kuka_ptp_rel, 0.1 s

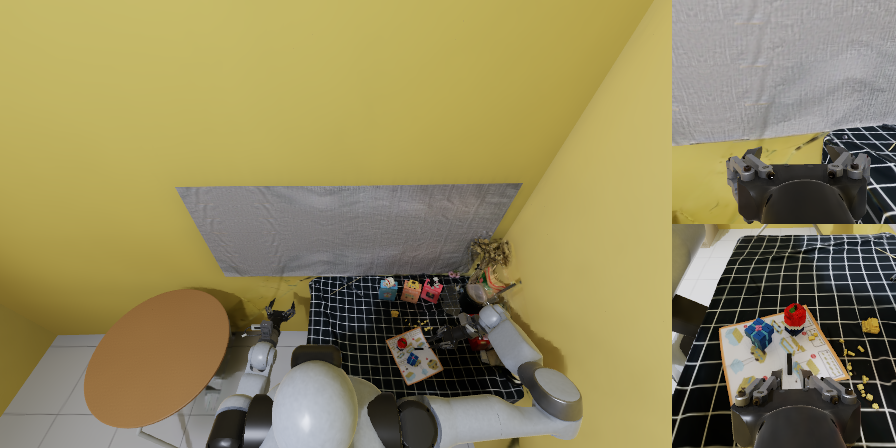R joints -136 -5 75 79 41 25 -75, 326 -422 49, 0 64 -77, 100 0 0, 24. L joints 76 -75 -29 -115 -14 25 -2, 536 207 77, 95 -13 -30, -14 -99 0, 90. Camera -112 -43 1232, 70 0 -71, -2 -100 -2

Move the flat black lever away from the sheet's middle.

R: PTP_REL {A1 0.04, A2 0.10, A3 0.03, A4 -0.09, A5 0.04, A6 0.08, A7 -0.12}
R: GRIP(22.8)
